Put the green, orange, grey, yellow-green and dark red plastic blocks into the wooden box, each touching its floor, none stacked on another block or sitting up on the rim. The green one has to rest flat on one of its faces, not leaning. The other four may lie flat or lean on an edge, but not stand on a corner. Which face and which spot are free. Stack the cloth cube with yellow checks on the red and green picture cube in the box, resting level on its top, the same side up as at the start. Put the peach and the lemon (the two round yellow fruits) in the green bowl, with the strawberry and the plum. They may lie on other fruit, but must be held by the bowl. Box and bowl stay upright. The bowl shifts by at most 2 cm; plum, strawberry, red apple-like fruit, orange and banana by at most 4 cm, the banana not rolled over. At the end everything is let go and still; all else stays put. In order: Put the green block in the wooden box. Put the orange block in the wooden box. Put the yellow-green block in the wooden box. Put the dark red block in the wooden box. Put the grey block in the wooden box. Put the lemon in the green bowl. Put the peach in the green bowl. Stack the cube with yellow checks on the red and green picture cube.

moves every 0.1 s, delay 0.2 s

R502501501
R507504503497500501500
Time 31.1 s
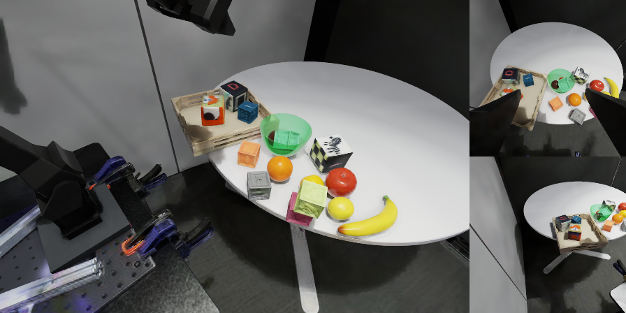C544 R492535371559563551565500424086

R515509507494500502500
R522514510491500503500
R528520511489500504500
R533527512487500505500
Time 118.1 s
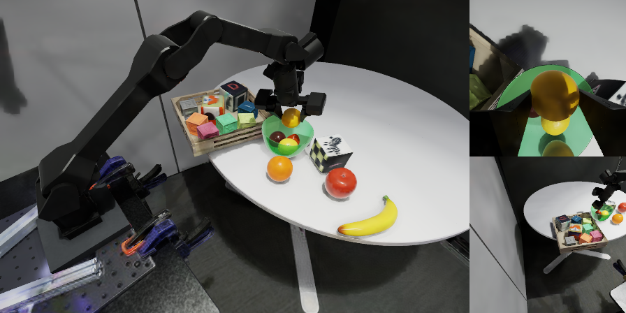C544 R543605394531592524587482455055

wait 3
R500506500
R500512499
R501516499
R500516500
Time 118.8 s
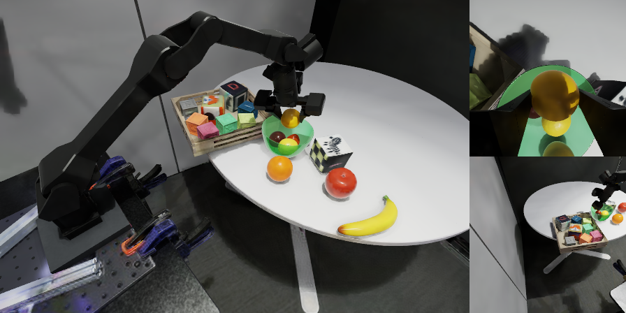C544 R543606394531592524588482455055

R501511500
R500505501500500500514
R500501501500500500508
hold
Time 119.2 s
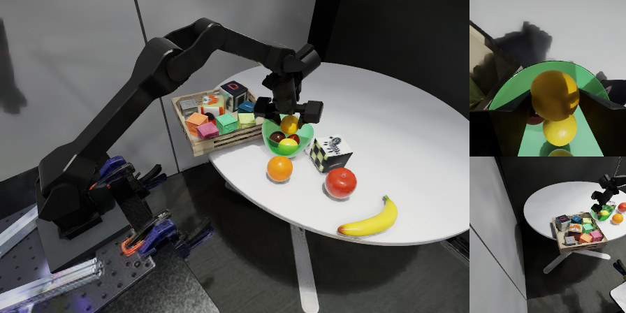C544 R543611394531592524588482455057

hold
hold
hold
hold
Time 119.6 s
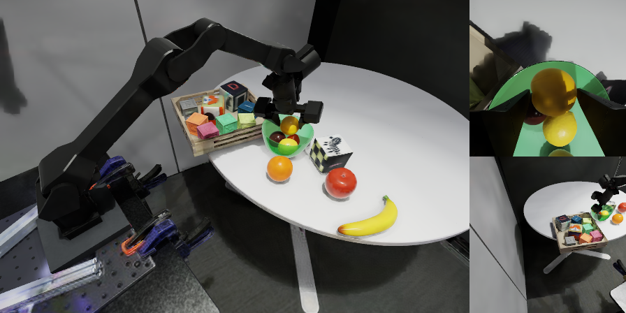C544 R543611394531592524588482455062

hold
R499494499
R498488498
R498485498
R497484499
R498490499
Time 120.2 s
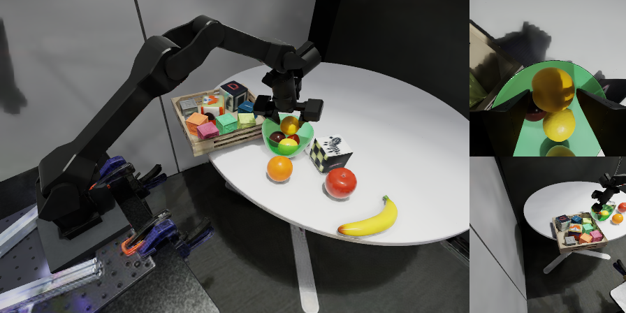C544 R543609393530592523588482455062

R498490499
R498488498
R497485498
R498484498
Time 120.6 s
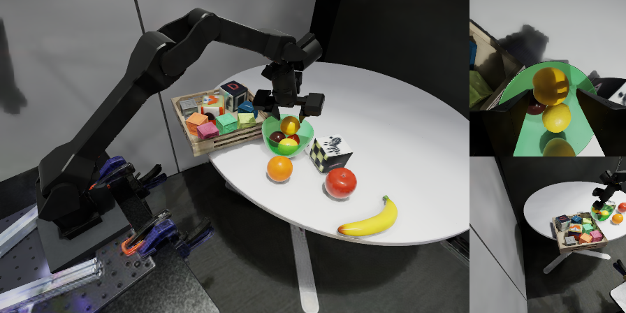C544 R542604393530592523588482455062

R499490499
R498490499501500500523
R497488499500500500523
R497487498500500500511
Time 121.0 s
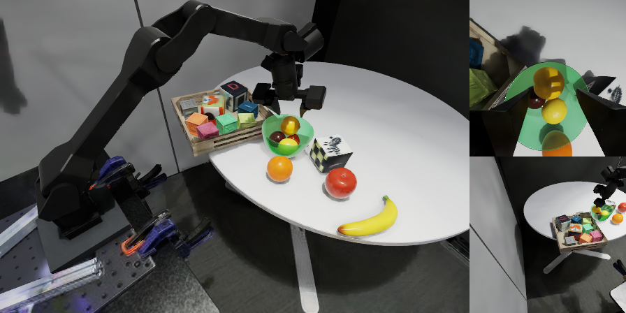C544 R541599392531592524588482455068

R499492499
R500497500
hold
hold
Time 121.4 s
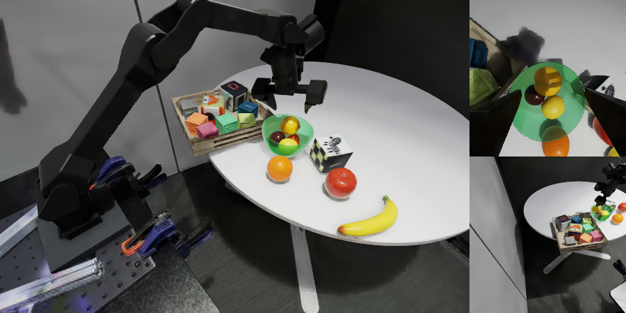C544 R541595392531592524588482455085

hold
R503501498501503500500
R513502492504510498500
R525504486507520496500
R536505478510528495500
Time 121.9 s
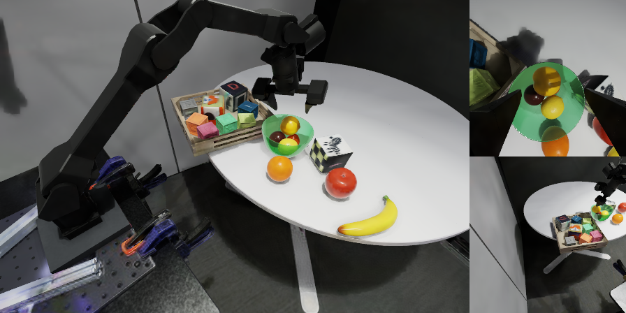C544 R542595391532592524586483453085

R542503472513532494500
R543503468516534493500
R540503467516533493500
R534502468515529493500
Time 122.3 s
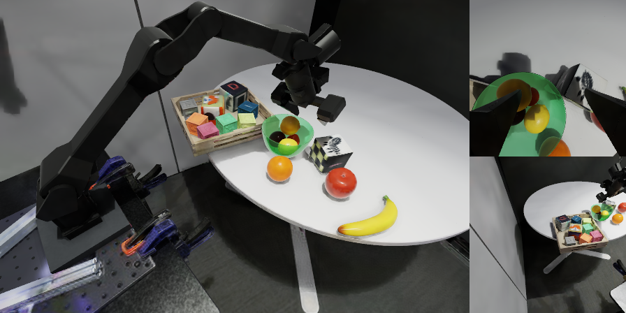C544 R556597382547585522560487421085

R526500473513523494500
R515500484508514497500
R506499494504506499500
hold
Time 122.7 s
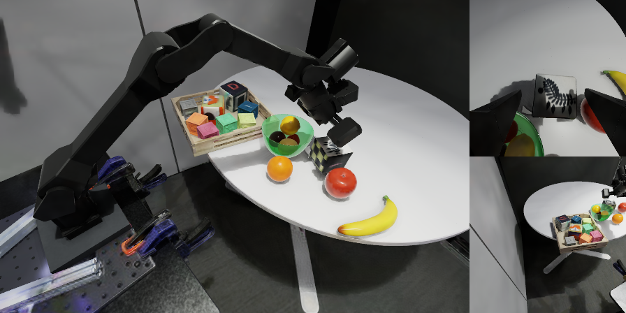C544 R568598370562577516526499403085

hold
hold
hold
hold
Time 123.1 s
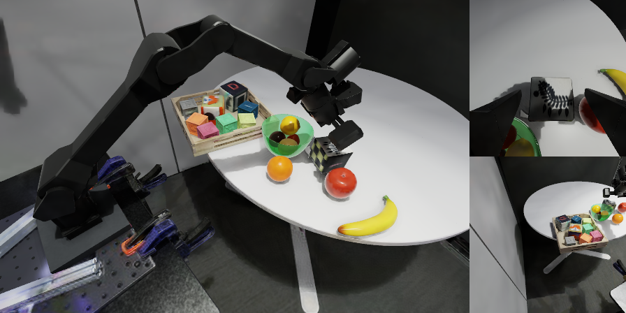C544 R569598369562577515523501403085

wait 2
R503506501
R505511501
R505514502
R506514502
R506513502
R506513502
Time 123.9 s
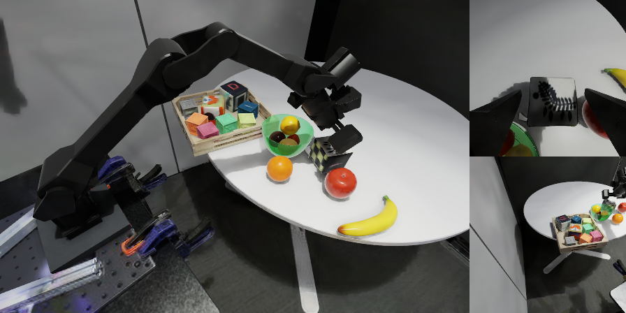C544 R571602370562577515523501403085

R506513502
R506514502
R506513502
R506513502
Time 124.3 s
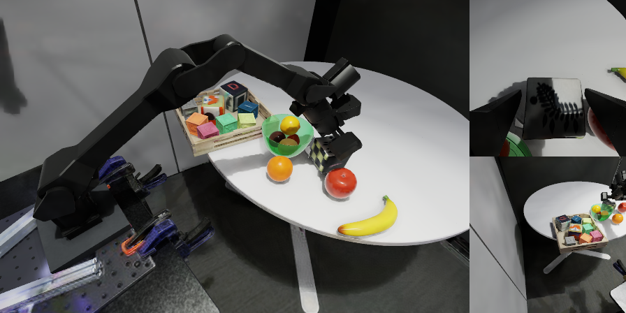C544 R573608370562577515523501403085

R503508501499500499494
R501503501499500499494
R500501499500500500488
R500499500501500500488
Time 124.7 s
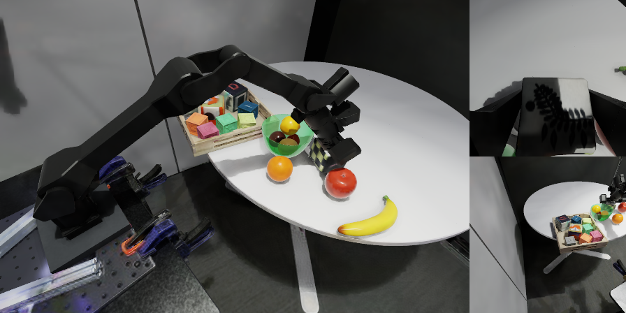C544 R574612371563576515523501403079

R500500501500500500488
R500501500500500500488
R500499501500500500488
R500500499500500500488
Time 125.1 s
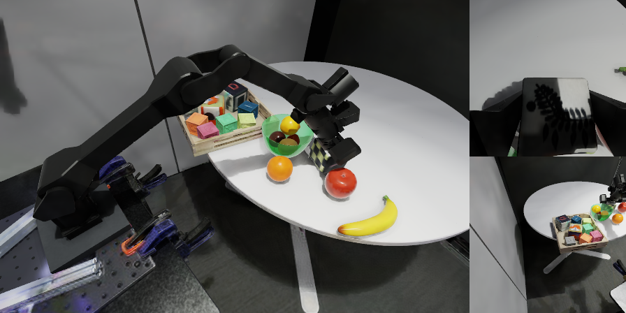C544 R574612371563576515523501403070

R500500500500500500488
R500501499500500500488
R500499501500500500494
R500500500500500500494
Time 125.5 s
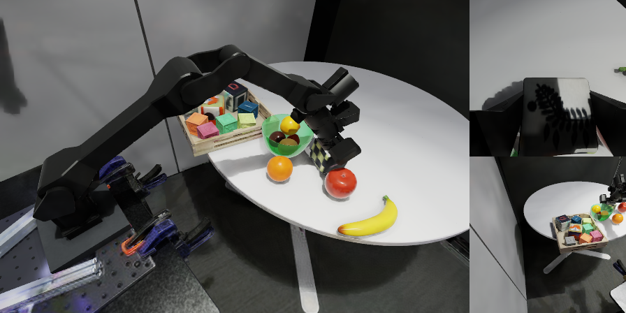C544 R574612371563576515523501403067

R501493500500498499494
R500489500500497499504
R500485501500496500500
R500483501500496500500
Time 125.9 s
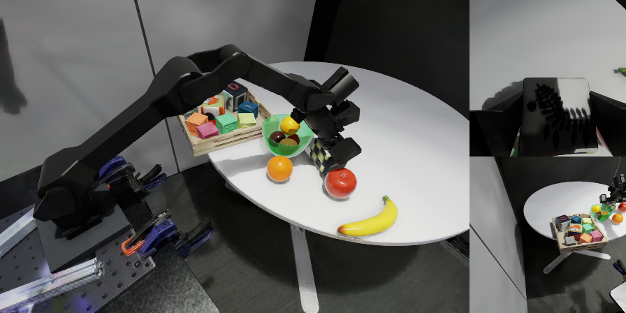C544 R574611371563576516524500403067

R500483500500496499500
R499484500500496499500
R500489500500497499500
R500489500500497500500
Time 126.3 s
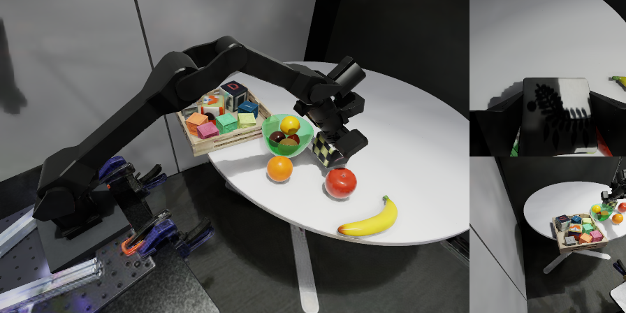C544 R574606371562576519529500404067

R499487500500496500500
R500483500500496499500
R500483500500496499500
R500484500500496499500
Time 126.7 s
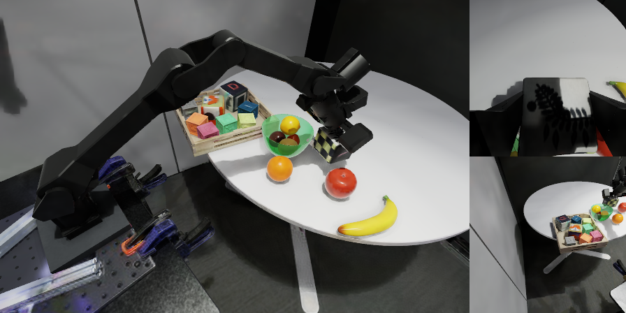C544 R574600371562576522534500406067

R500485500500496499500
R500489501500497500500
R500489501500497500500
R500486500501496499500
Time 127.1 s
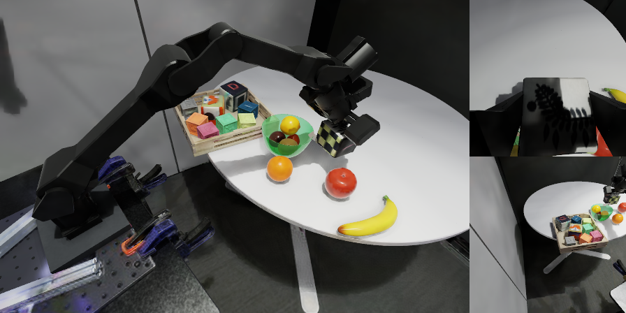C544 R574595371561575525539500408067

R500485500500496499500
R500483500500496499500
R499483500500496500500
R499484500500496500500
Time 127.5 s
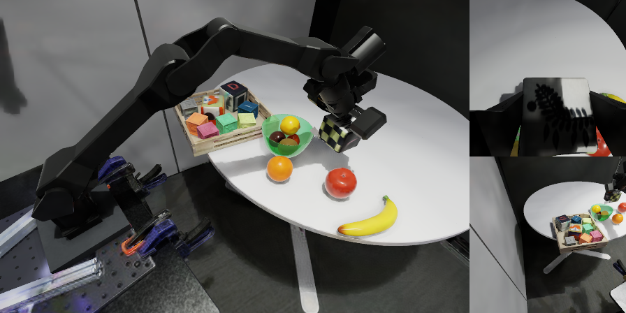C544 R575590371560574529543500410067

R500489499
R500495500
hold
hold
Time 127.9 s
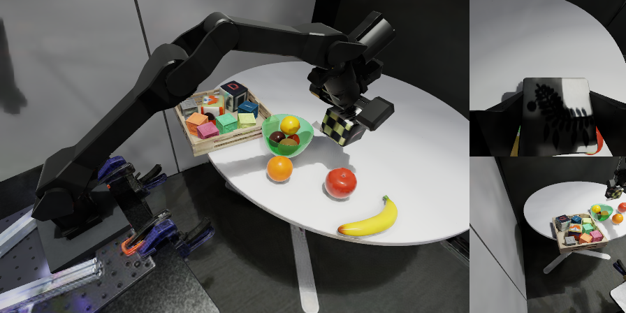C544 R575584371559574532547500412067

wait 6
R493500512500496500500
R472498542499487500500
R440499577498474501500
R407499602498464502500
R380500606498458502500
